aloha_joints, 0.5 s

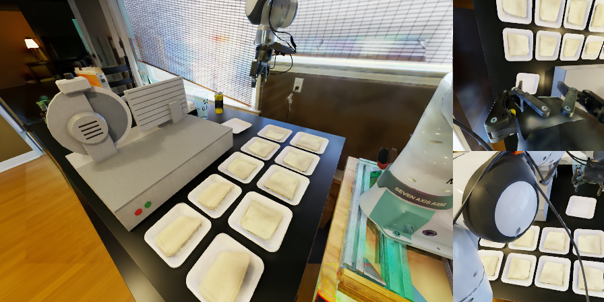R joints -1 21 -30 -100 22 111 -38, 566 -240 246, 0 21 -98, 1 98 21, 88. Camera 198 494 473, 50 -63 -59, -80 -60 -4
[-0.011, 0.369, -0.523, -1.753, 0.388, 1.938, -0.663, 1.00]

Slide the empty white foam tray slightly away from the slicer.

done
